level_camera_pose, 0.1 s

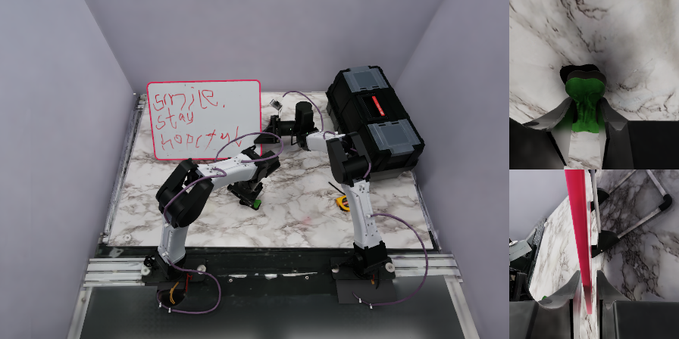R 10 870 625, -100 6 -1, 3 70 71, 11. L -22 931 403, -24 97 10, 50 3 87, 25. Camera 954, 0 87 49, 100 0 0
R503717406400506499503570571011 L495733351476597510550503587025

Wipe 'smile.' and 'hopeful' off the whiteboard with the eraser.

R503717406400506499503570571000 L495732351477597511550502587000
